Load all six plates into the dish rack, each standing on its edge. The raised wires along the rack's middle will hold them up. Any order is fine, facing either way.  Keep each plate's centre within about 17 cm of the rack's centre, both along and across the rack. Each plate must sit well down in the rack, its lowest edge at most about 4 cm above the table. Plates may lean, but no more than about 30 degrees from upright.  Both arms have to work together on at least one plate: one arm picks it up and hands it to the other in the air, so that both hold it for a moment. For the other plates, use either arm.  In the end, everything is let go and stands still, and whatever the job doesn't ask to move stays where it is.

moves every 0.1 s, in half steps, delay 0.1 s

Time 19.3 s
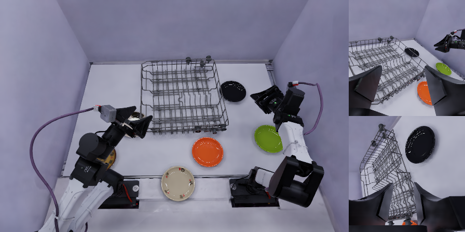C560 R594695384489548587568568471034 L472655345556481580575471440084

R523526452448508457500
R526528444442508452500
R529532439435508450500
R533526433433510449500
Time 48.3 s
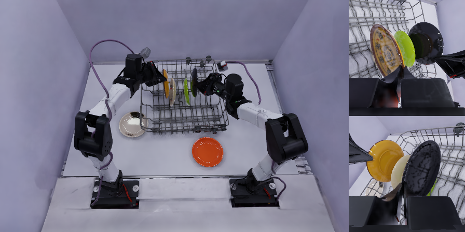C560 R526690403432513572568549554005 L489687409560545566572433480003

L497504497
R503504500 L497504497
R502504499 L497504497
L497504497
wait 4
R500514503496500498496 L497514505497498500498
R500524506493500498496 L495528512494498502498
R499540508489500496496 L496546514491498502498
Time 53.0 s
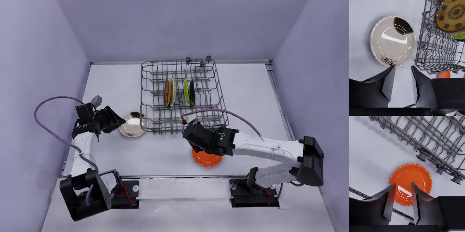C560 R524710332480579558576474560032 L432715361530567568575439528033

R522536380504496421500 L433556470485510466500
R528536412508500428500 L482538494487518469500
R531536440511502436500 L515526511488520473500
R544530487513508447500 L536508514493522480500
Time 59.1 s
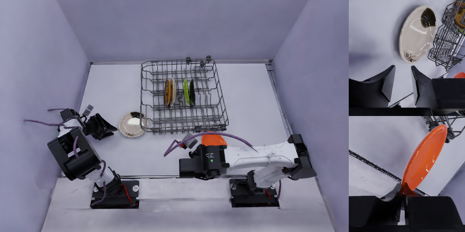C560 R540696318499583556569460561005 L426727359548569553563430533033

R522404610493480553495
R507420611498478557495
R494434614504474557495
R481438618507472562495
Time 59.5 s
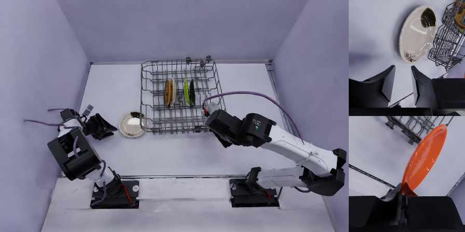C560 R551685337483583553580480557005 L426727359548569553563430533033

R475436636517472567495
R473430651526474572495
R466424667533476574495
R456424678536478574495
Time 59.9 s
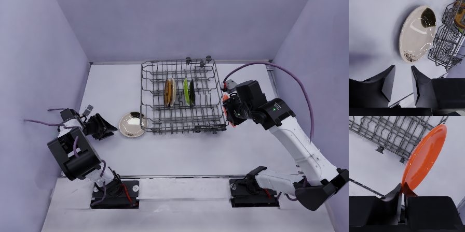C560 R557682358466576556586501551005 L426727359548569553563430533033

R433424679536478574495
R418418679536480574495
R393424665530478574495
R376432654524478572495
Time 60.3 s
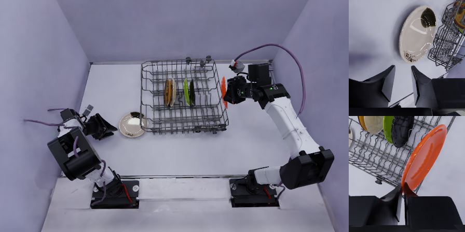C560 R552683383448563558584523550005 L426727359548569553563430533033

R374458624514478564495
R381478600508480553495
R406496563504482539495
R422502534503480526495
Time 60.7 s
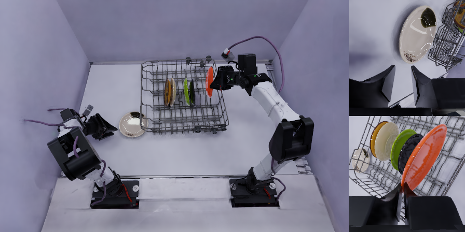C560 R541691400436555553577543548005 L426727359548569553563430533033

R442490515508482519495
R455478506511484517495
R460462505516484516495
R461456504517484514495
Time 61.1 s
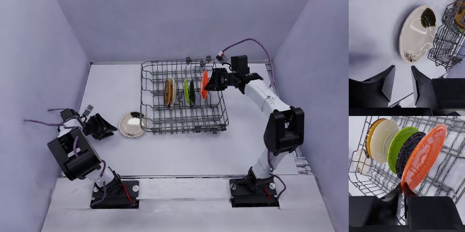C560 R538696402434557550575547546005 L426727359548569553563430533033

R462458501517484514495
R463458502517484514495
R463456502517484514495
R463456502517484514495
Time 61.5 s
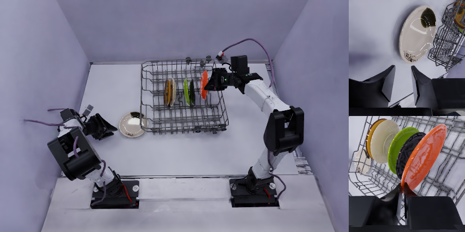C560 R538696402434556549575547546005 L426727359548569553563430533033

R466458503516486513495
R473464502515490511495
R485470504511494507495
R495478504508498504495
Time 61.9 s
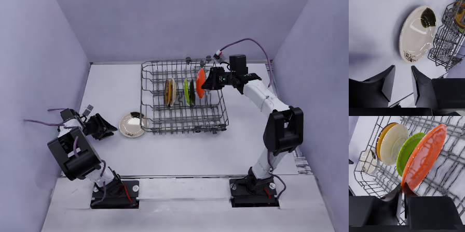C560 R533693402428550548569549553005 L426727359548569553563430533033

R501486502
R503492500
R504494499
R504496499
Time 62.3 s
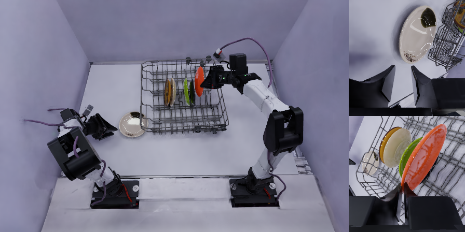C560 R533691402427548548568548555005 L426727359548569553563430533033

R504496499
R504496499
R504496499
R504496499
R504498499
hold
R503504500
R503506500
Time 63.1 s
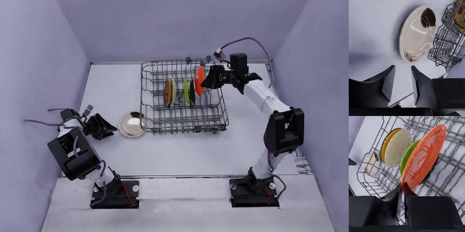C560 R533690402427548549568548555005 L426727359548569553563430533033

R503506500
R511508501497504500495 L507522505492504494500
R520512502496506498495 L513542513484508487500
R518526503493506498495 L520556517479512484500
R514540504487504497495 L524558519477514485500
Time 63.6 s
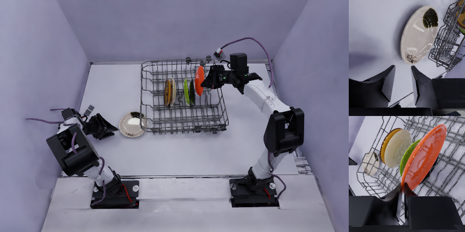C560 R533690402427548549569548555005 L427732360553570547561429537033

R514556504485504497495 L524540519487514490500
R512572505481504495495 L522526520493514495500
R512588505478504495495 L521516516496512498500
R514600507474504493495 L520512512499510498500
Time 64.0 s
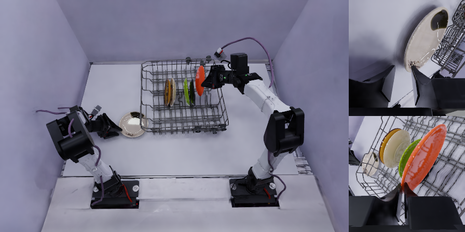C560 R534692403428549549569548554005 L431737363559571539560429537033

R514602504474504493495 L514510507499506498500
R514596504475504495495 L508508504
R514586501478504495495 L506508500
R512578498479502497495 L506508500
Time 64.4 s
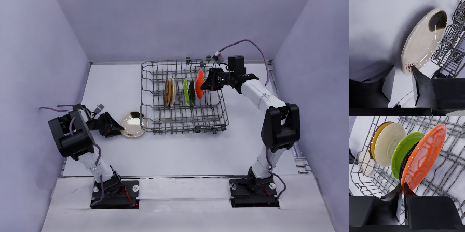C560 R534699404429553546570550550005 L432737364560571538561429535033

R512570498482502497495 L504508499
R510564497482502497495 L504508499
R510558497485502497495 L504512499496504498500
R509554495485502497495 L504514499
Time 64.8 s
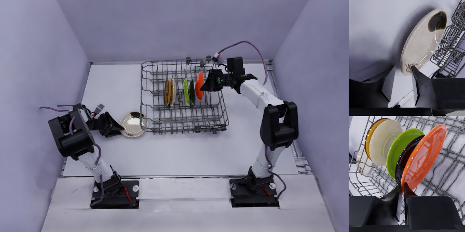C560 R534702404429554545571551549005 L432737364561570538560429536033

R510552494485502497495 L503518497494504500484
R510552494485502497495 L502522493494504500484
R510552494485502497523 L501520492494504502472
R510548494486502499523 L498510494497502503483
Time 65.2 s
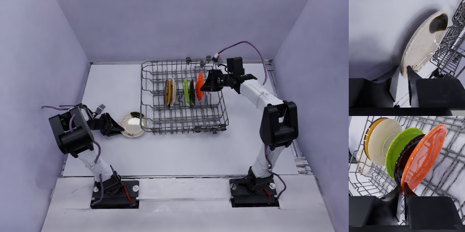C560 R535703404430555545571551548007 L433739365563569536559428537010

R509534492489502499521 L484502490501496504491
R507516489494502500500 L467498486501490507495
R511496488 L446496480502480509495
R517486486501502502500 L427492472502472509495
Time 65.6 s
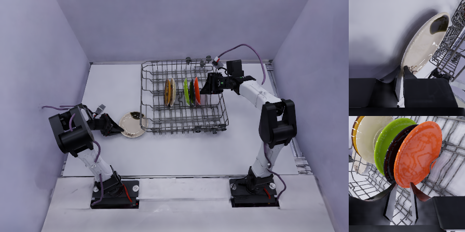C560 R536709403431558543572553544027 L432739365562569537557427538006

R527468482506506500500 L419480469506468510495
R536454478510506499500 L422470469509470514495
R529422473525504495523 L445450475513476515495
R525400474536500490523 L466432481515480518495
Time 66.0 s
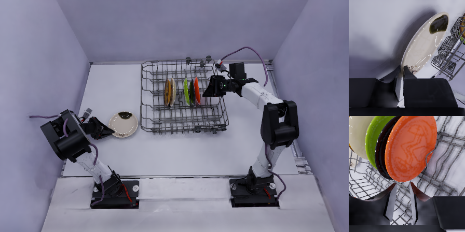C560 R541708401433559545574553541034 L419736362551571549554429546006

R502404465547490479516 L491406484515480518495
R482416460554480468500 L506388485513478518495
R457438452556470458500 L527370480512474514495
R435454445555464454500 L548362476509472508495
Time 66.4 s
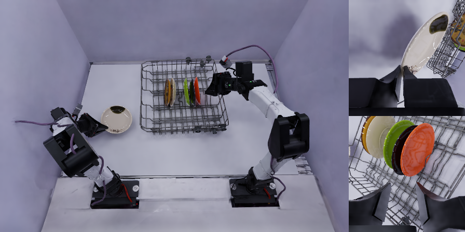C560 R540696396435554553575535555050 L416720362536570562560432543006

R431460443554460449500 L572364468508478501495
R437460443554462449500 L588370465509482495495
R439458446557462450500 L595392480501500486495
R441454448558464451500 L595406498495514481495
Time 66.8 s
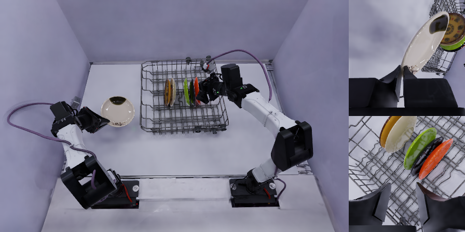C560 R528692387435556552565505576050 L428699359530566569560431540006

R441452445558464451500 L587454532481526474495
R441454445558464451500 L576498551471534469495
R441454445560464453500 L586518550467534470495
R441450448561464454500 L600512541468532472495
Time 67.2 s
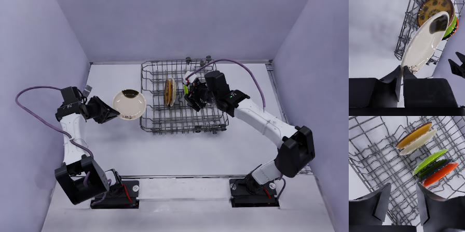C560 R515689377436558550544474586050 L440697367548570554559430539006

R441442448562464456500 L601488527481528477495
R439438449562464456500 L592472522489524481495
R438432451563464457500 L563476515494516484495
R436428455562466459500 L542484509494512487495
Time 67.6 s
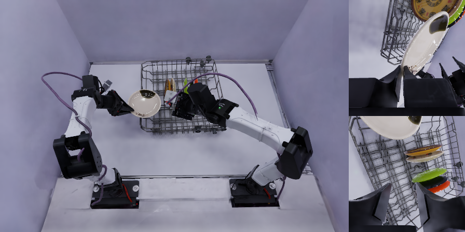C560 R504687367437559550517447583050 L454699372559571539561429536006

R431438456561466457500 L523484502497506490495
R429452455556468455500 L514482498499502490495
R430468460551470458500 L512478495501502492495
R432476466544474463500 L510478494502502490495
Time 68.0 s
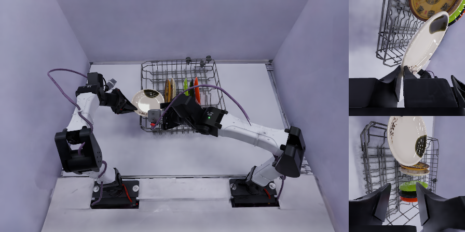C560 R492682358437559551489428568050 L456699373560571536560430537006

R444494492531486471500 L509478495502502490495
R452508514519496479500 L509478495502502490495
R469508526513502487500 L509480495502502493495
R481502524506504492500 L505484496
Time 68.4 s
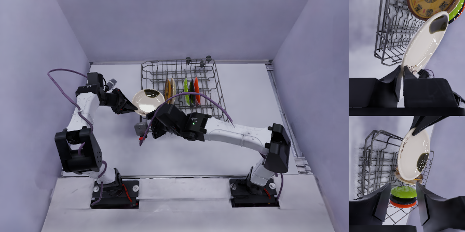C560 R483687358442563552474425561050 L457698373562569536559428537006

R493486516506504498500 L503488497
R495468512508502504500 L500492497
R496464508508502504500 L499494498
R499468508508502504500 L499494498
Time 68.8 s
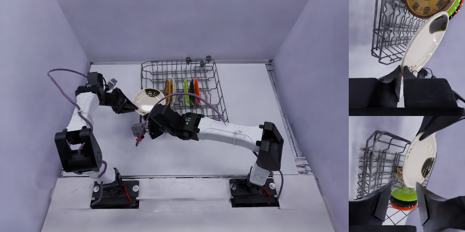C560 R482689358443564552472426561050 L457697373564569536558427537006

R499468508508502504500 L500496500
R499468508508502504500
R498468507508502504500
R500474506505502503500
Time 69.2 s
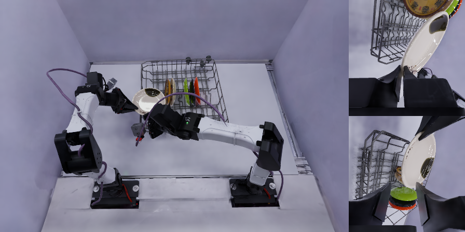C560 R482687359443563553472424559050 L457697372563568536558427536006

R500484503
R502494499
hold
hold
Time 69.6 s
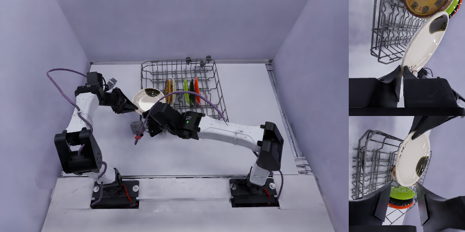C560 R482686360443561555474423558050 L457697372563568536558427536006

hold
R500514500497500497500
R498528501498500494500
R495544512495502491500
R487560522494504487500
R485570528494504487500
R484568531494506487500
R492550525495504491500
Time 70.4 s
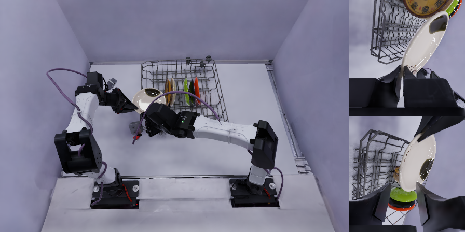C560 R480693363448566554470426561050 L457697372563568536558427536006

R491528518496504495500
R495518512
R496516508
R498520507497502497490
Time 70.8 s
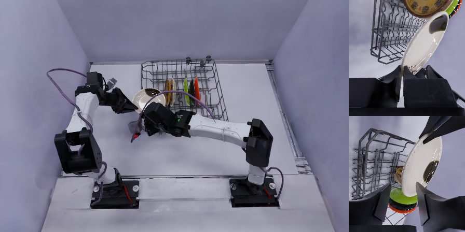C560 R479694364449566554470427561050 L457697372563568536558427536006

R500522506497502497490
R500522506497502497477
R500522506497502497484
R500520506497500497464
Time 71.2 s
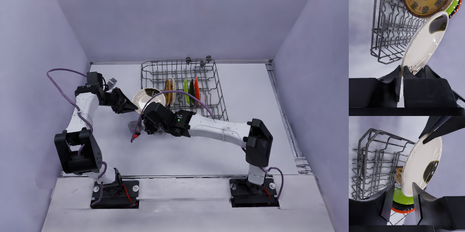C560 R479695364449567554470427561026 L457697372563568536558427536006

R498514504499500498474
R498504501500500500485
R502506499
R500506497
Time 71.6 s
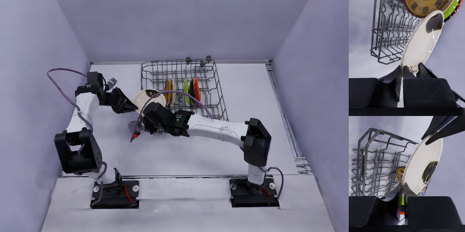C560 R479696365450567555470427562005 L457697373563568536558427536005

R500506497
R502504499
R500504497
R500504497
R502504499
R502504499
R502504499
R502504499
R502504499
R502504499
R502504499
R502504499
R502504499
R502504499
R502504499 L499500498500500500536
R502504499 L499500498499500498536
L497498497500498500530
R496492501 L497494497
